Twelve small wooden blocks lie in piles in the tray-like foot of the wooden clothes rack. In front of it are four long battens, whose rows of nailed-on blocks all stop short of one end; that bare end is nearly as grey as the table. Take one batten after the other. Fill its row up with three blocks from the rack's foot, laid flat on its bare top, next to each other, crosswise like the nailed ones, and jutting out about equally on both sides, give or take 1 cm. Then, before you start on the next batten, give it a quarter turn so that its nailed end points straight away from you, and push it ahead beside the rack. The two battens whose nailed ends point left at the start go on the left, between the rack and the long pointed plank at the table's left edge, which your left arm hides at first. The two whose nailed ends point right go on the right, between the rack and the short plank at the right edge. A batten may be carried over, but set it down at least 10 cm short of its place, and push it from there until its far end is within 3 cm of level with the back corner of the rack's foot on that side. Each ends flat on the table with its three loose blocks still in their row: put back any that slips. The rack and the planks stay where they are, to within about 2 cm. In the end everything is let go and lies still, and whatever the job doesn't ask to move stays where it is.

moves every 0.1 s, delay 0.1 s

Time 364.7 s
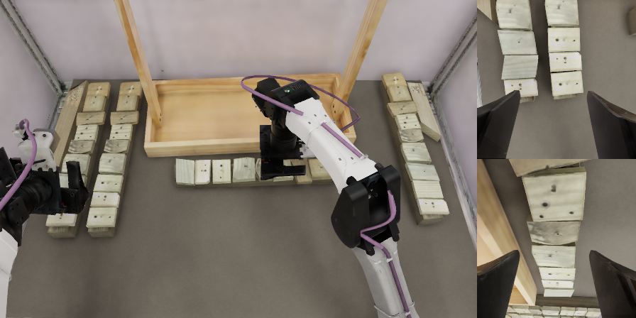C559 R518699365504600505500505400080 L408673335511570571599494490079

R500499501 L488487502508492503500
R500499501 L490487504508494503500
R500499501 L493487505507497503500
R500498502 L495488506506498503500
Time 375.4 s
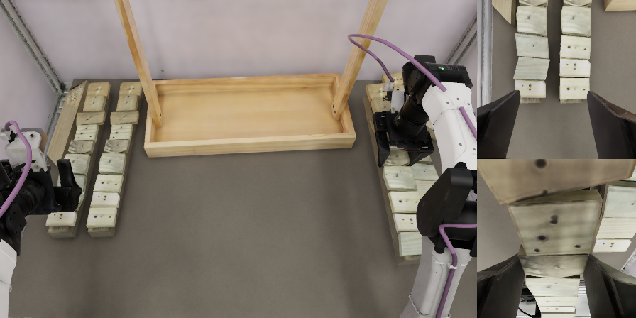C559 R591689361501600505600499499060 L405669336504565576600497498079

R506515506
R506515506500499502490
R506514506
R506511506
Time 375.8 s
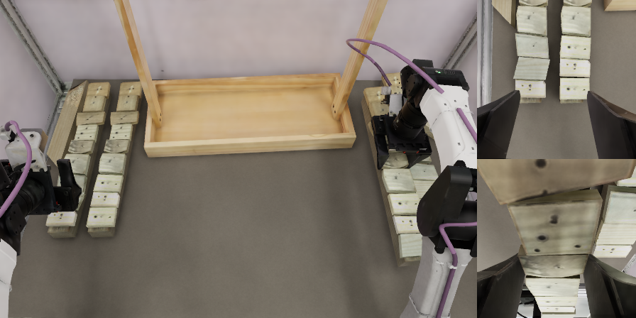C559 R591692361500600505600500500060 L405669336504565576600497498079

R505510506
R505509505
R504508505
R504508505
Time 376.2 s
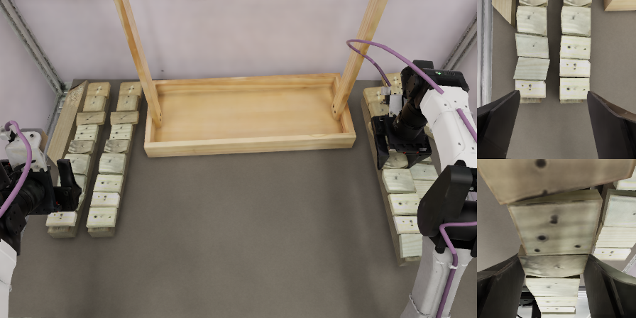C559 R592693362500600505600500501060 L405669336504565576600497498079

R504508504
R504507504
R503503504
R501499503
R500495503
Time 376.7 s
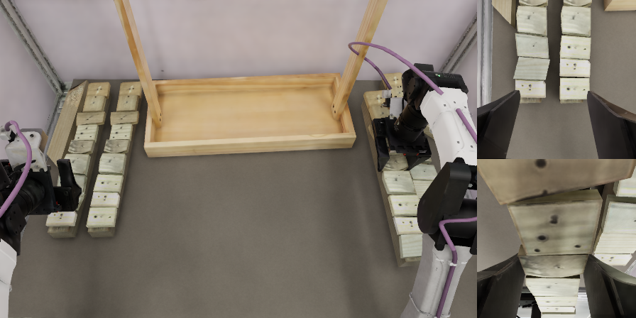C559 R593696362499600503600501500060 L405669336504565576600497498079

R499494503
R499494503
R499495502
R499502501
